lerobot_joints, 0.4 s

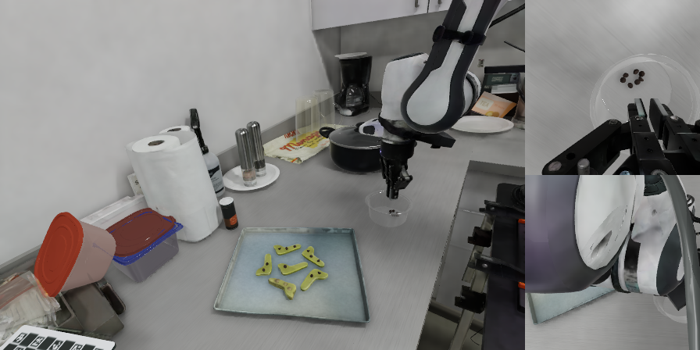R joints -13 15 2 -153 -3 168 -48, 404 -69 74, -1 0 -100, -65 76 1, 13. Camera 251 594 488, 60 -66 -45, -77 -62 -13
{"j1.pos": -13.2, "j2.pos": 14.7, "j3.pos": 2.2, "j4.pos": -152.8, "j5.pos": -3.0, "j6.pos": 168.0, "j7.pos": -47.7, "grip.pos": 14}

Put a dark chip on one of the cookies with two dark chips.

{"j1.pos": -13.5, "j2.pos": 15.8, "j3.pos": 2.3, "j4.pos": -151.6, "j5.pos": -2.9, "j6.pos": 168.2, "j7.pos": -48.0, "grip.pos": 14}
